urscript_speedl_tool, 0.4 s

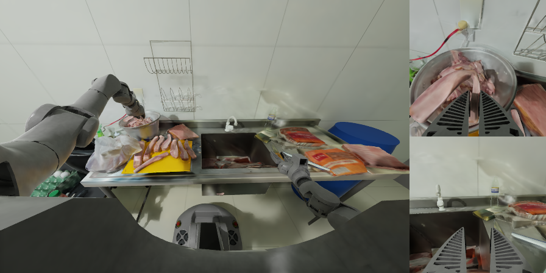R 460 500 533, 9 21 97, 100 0 -9, 54. L -474 376 789, -23 71 67, 94 -1 33, 19. Base. Camera 608, 0 57 82, 100 -1 0

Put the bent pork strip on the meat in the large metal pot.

speedl(in_tool([0.000, 0.000, 0.000, 0.00, 0.00, 0.00]), a=5) # right
rq_move(137) # right
speedl(in_tool([0.000, 0.000, 0.000, 0.00, 0.00, 0.00]), a=5) # left
rq_move(255) # left
set_base([0.044, 0.020, 0.018])
